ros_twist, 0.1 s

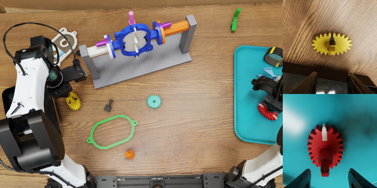R 261 -430 63, -17 -17 -97, 67 -74 1, 44. L 323 330 119, -1 0 -100, -85 -52 1, 35. Camera 30 42 908, 33 2 -94, -2 -100 -2

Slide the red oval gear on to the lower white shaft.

right_twist: {linear: {x: -0.004, y: 0.002, z: -0.002}, angular: {x: 0.00, y: 0.00, z: 0.00}}
right_gripper: {position: 0.044}
left_twist: {linear: {x: 0.000, y: 0.000, z: 0.000}, angular: {x: 0.00, y: 0.00, z: 0.00}}
left_gripper: {position: 0.035}
